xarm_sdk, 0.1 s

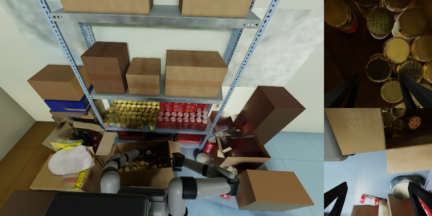R 300 -183 -10, 1 -1 -100, 100 0 1, 89. L 419 20 -239, -14 -31 -94, -93 37 1, 58. Camera -108 -69 1038, 70 1 -72, 4 -100 2
right.set_servo_cartesian([299.9, -183.2, -9.7, 179.6, 0.7, 90.2])
right.set_gripper_position(842)
left.set_servo_cartesian([419.1, 19.9, -239.2, 179.2, -19.9, -111.5])
left.set_gripper_position(552)

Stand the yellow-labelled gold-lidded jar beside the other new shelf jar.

left.set_servo_cartesian([419.2, 17.3, -245.5, 179.9, -20.2, -112.0])
left.set_gripper_position(559)
